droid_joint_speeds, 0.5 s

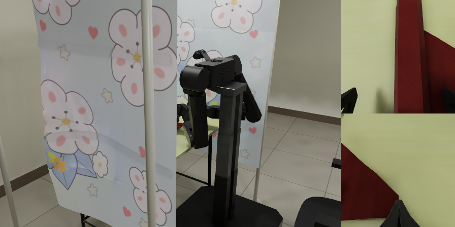R joints 20 24 25 -118 -12 -29 33, 307 -202 32, 83 3 -56, 4 -100 0, 0. L joints 1 12 -42 93 -36 38 -77, 359 -15 47, 64 20 -74, 4 -97 -23, 99. Camera -757 1456 795, 55 -76 -34, -81 -59 0

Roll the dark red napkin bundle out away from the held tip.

[0.00, 0.00, 0.00, 0.00, -0.01, 0.00, -0.02, 1.00, 0.02, -0.04, -0.05, -0.07, 0.07, 0.10, 0.04, 0.01]
